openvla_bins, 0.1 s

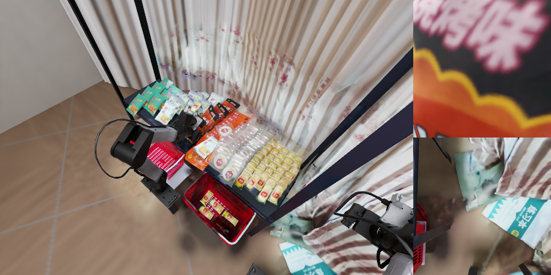R 452 256 507, 29 24 93, 75 54 -37, 94. L -70 -41 1012, 29 -10 95, 80 57 -18, 76. Camera 867, 0 -59 -81

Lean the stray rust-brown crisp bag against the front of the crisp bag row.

128 128 128 128 128 128 255 128 128 128 128 128 128 255
